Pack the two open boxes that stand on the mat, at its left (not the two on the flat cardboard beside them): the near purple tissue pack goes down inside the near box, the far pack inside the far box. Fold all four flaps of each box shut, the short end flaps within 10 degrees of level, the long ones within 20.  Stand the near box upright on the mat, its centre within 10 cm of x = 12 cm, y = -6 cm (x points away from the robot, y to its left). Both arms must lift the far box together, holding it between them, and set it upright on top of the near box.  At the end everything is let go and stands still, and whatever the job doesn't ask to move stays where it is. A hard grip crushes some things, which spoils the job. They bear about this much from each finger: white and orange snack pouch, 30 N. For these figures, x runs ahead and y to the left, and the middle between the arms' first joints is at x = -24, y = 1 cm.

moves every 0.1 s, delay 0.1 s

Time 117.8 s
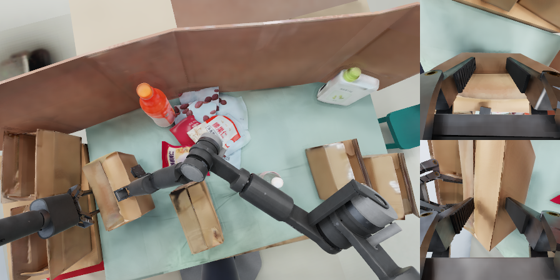C583 R433675229432571481562569538056e565623213 L410679220512599505459501591056e366628151

R501490499 L504491501
R502490499 L505491501
R504487497 L507488499
R504486497 L508486499
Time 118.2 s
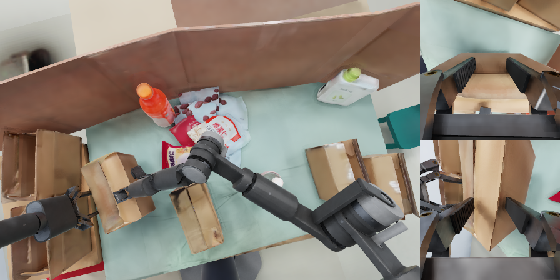C583 R435671229432571481562569537056e567622215 L412675219512599504459501591056e366627153

R504486498e507492508 L508486499
R505485498e508492508 L508486500
R506486499 L508486500
R504485498 L508486499
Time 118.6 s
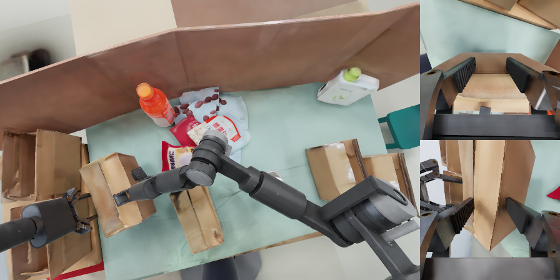C583 R437666228432571481562569537056e570620217 L414670218512599504459501591056e367625155

R503489498 L506490500
R504490497 L508491500501501500500
R506488496 L510489498
R508488497 L511488498
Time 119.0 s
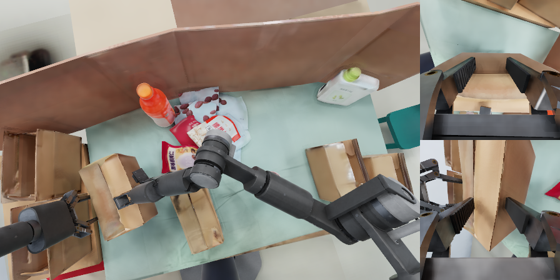C583 R440661227432571482562569538056e573619219 L417666217511599505459500591056e369623157

R508488497 L511488498
R507487496 L511488498500501500500
R507488496 L511489499
R508488497 L511489499
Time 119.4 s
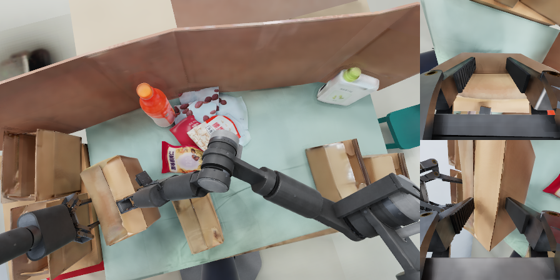C583 R443657225432571482562569537056e576619220 L420661216511599504460501591056e370622159

R504492498 L508492499
R505493497500501500500 L509494499
R509492495 L512493497501501499500
R510492495 L514493497
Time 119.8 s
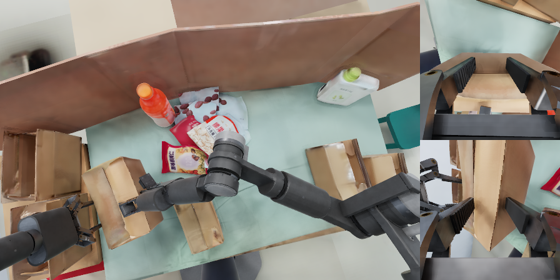C583 R447654224433572482563568537056e579618222 L424658214511599504460501592056e372621161

R510492496 L514493497
R510491495 L514492497
R508493496 L511494498
R508496496 L512496497
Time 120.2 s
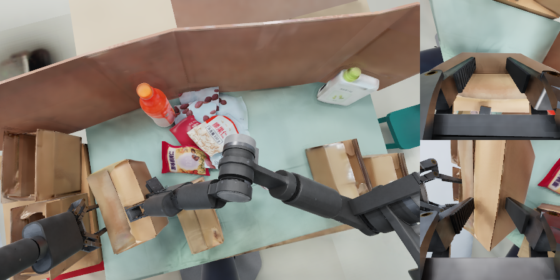C583 R451652222433572482563568537056e584618223 L428656213512599504460501592056e375620163

R510497495 L514497496500501500500
R512497494 L515498496
R512497494500501501500 L516498496
R512497495 L516498496
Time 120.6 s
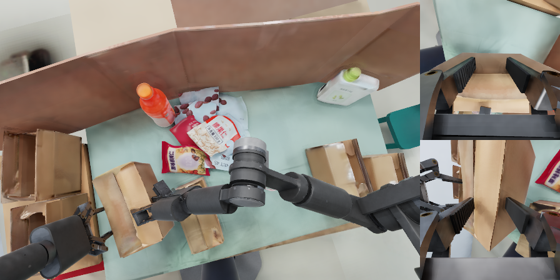C583 R456651220432571483563569537056e588619224 L433655211511599504461501592056e378620165

R512497494 L516498496501501499500
R507498496 L511498498
R507498496 L511498498
R510498495 L514499497
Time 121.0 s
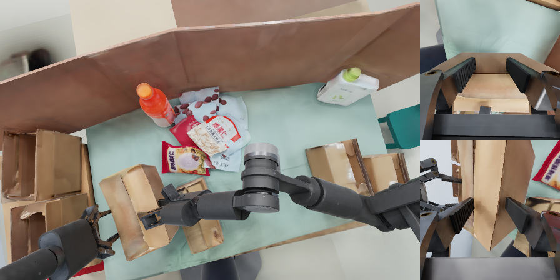C583 R460650219432571483563569537057e593620224 L437654209511599505461500592056e381621166

R512499494 L516500496
R512499494 L516499495500501499500
R512499494500501500500 L516499495
R512499494 L516499496
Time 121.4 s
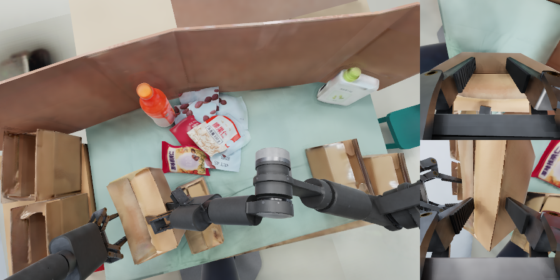C583 R466650216432572484563568536057e598621224 L443654207511599504462500592056e384621167

R512499494 L516499496
R512499494 L516499496
R512498494 L516500496501501500500
R512498495 L515500496
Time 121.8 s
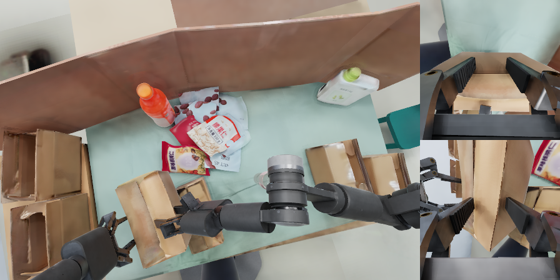C583 R472650214432572484564568536057e604621224 L448654205511599505462500593056e388622168

R512499495 L515499496
R512499494 L516499496
R512499494e516494502 L516499495
R512499494500501501500e517493503 L516499495500501499500
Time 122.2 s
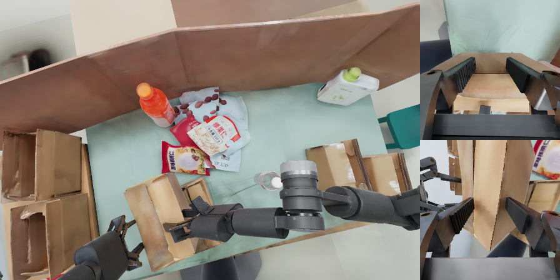C583 R477650212432571484563569536057e609621224 L454654203511599505463500593056e392622170

R513499495 L516500496
R512499495 L516500496
R512499494 L516499496
R512499494 L516499496
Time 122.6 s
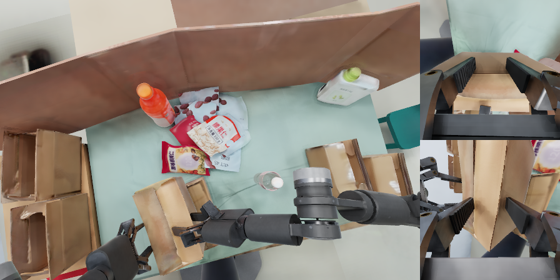C583 R483650209432571484564568536057e617619224 L460654201511599504463500593056e397623171

R512499495e515491502 L516500495
R511499494e515489503 L515500495
R511499496500501500500 L514500497
R509499496 L513500497500501500500
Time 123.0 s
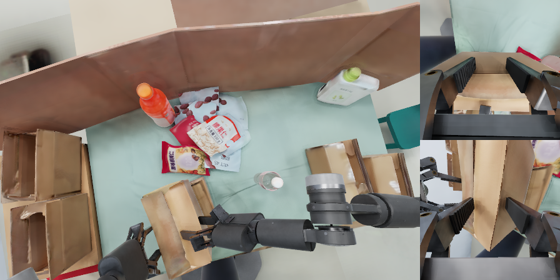C583 R488651207432571485564569535057e622617224 L464654199511599504464500593056e400623171

R508499496 L512499497
R507498496e513482505 L511499498
R506499497e516468509 L510500498
R507500498 L510500498
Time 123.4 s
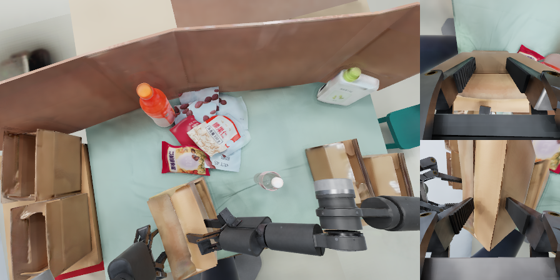C583 R491651205431571484564569534057e627612225 L467655197511599504464500593056e403623172

R506499498 L509499499
R504498498e508473506 L508499499
R503500499e507477505 L507500499
R503501499 L507502500
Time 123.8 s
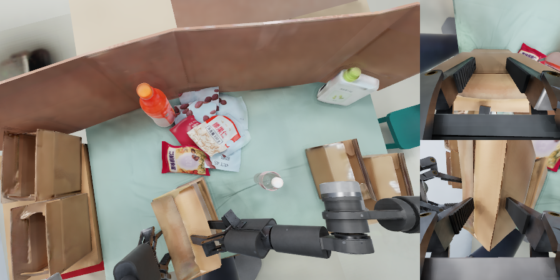C583 R493651205431571485564569535057e632602227 L470655197511599504464500593056e405623172

R503501499 L506502500
R502501498e504487502 L505501499
R501500498e503484503 L505502499
R502500499 L505502500
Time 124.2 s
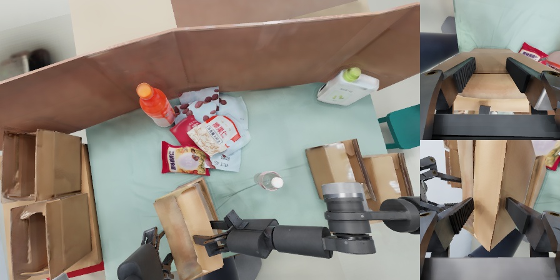C583 R495652204431571484564569534057e633598227 L471656196511599504464500593056e406624172

R501500499 L505501500
R500500498 L505501500
R500499498e501489502 L504500500
R500500499e500487502 L503501500
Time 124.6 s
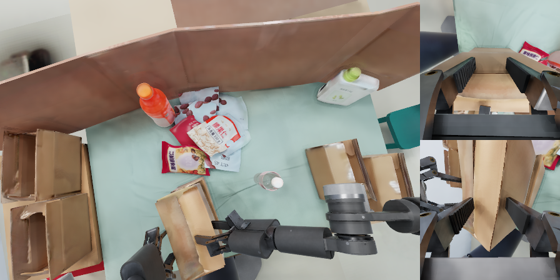C583 R495653204431571485564569534057e634596227 L472657196511599504464500593056e406624172

L503502501
R499500499 L503502501
R498501499 L502501500e495498500
R498501499e499491502 L502501500e495498500
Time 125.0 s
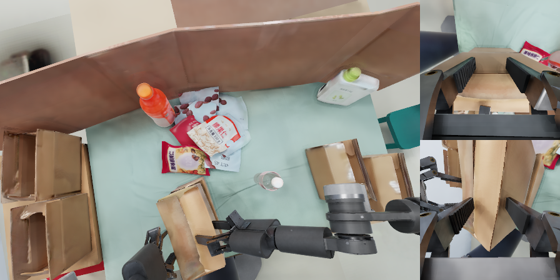C583 R496654204432571484564569535057e635593228 L472658195511599503463501593056e406625172

R498500499e499489502 L502502501
R499500500 L503502501
R499500499 L503502501
L503501501
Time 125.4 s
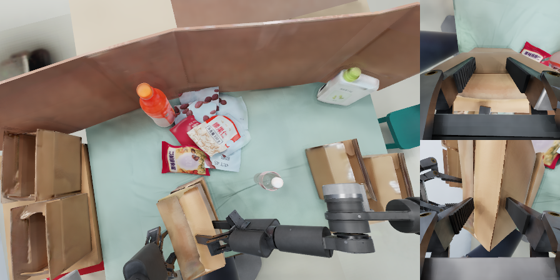C583 R496654204432571485564569535057e635591228 L472658196511599504464500593056e405625171

R499499499e498491502 L502500500
R498499499e498491502 L502499501
L503499501
R499498500 L503500501
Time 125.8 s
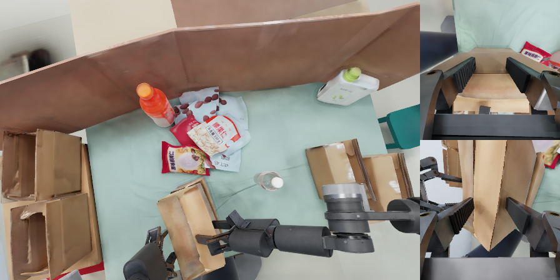C583 R496655204431571485564569535057e635589228 L472659196511599504464500593056e405625171

R499498499 L502500501
R498499499 L502499501
R498499499 L503499501
R499498499 L502499501
R498498499 L502499501
R498498499 L503499501
R499498499 L502499501
R498498499 L502500501
R498498499 L503500500
R499498499 L503499501
R504497501 L497498499
R509496503 L492498497
R512495506 L489498496
R510497505e511489497 L489499496
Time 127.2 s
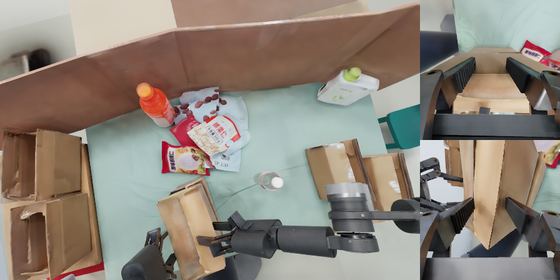C583 R497652204430570484562570535055e637588227 L472658195513599505465500594056e404625171

R509495505500501500508e509485498 L492494498500500499508
R510491505501501499508 L494489498500500499508
R510489505501500500507 L494488498501500500506
R507490504 L495490499
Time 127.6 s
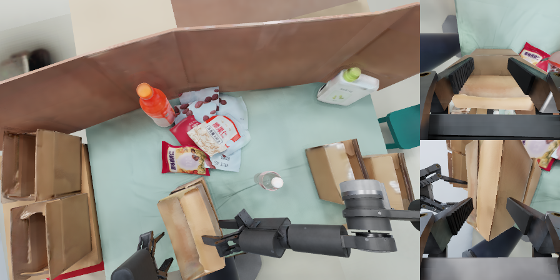C583 R501648205430569484562570535061e641583226 L469655193514599505465500594062e402625171

R507491505500501500514 L495489499500500500513
R508490504500501500514 L495487499500500500513
R509489505501500499510 L495486499500500500510
R509489506 L495487499
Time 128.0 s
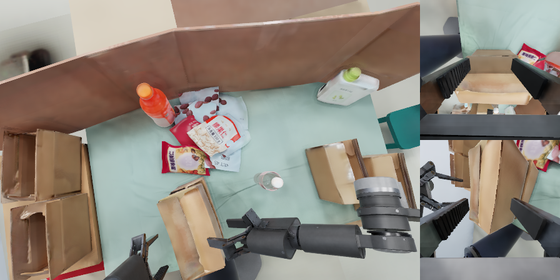C583 R504645207430570484562570534073e644577225 L466650192513599504466500594073e401622172

R507488505 L496487499
R505492504 L497491500
R502497502 L499496501
hold
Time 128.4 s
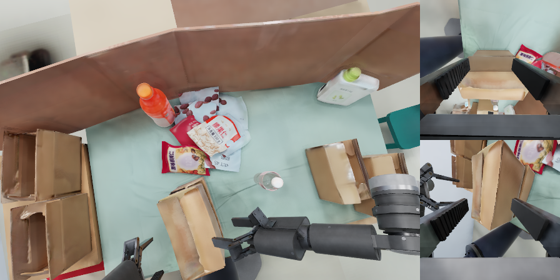C583 R506641208430570485563570535073e646573224 L465646192513599505465500594073e401620173

hold
hold
hold
hold
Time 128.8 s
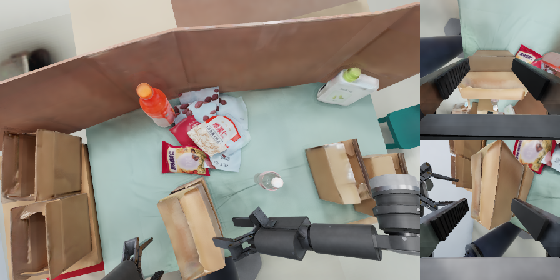C583 R506641208431570485563570535073e646573224 L465646192513599505465500594073e401620173

hold
hold
hold
hold
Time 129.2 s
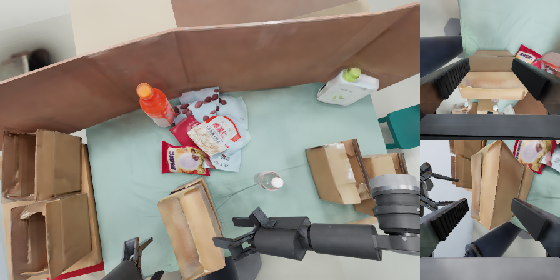C583 R506641208431570485563570535073e646573224 L465646192513599505465500594073e401620173

hold
hold
hold
hold
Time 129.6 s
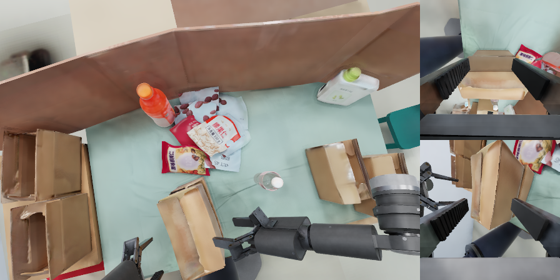C583 R506641208431570485563570535073e646573224 L465646192513599505465500594073e401620173

hold
hold
hold
hold
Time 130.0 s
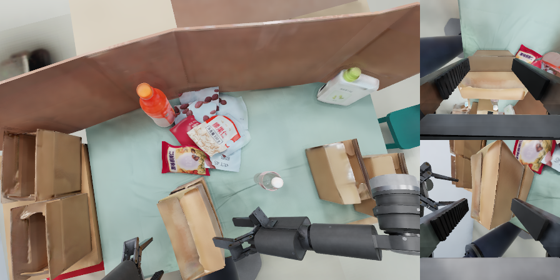C583 R506641208431570485563570535073e646573224 L465646192513599505465500594073e401620173

done
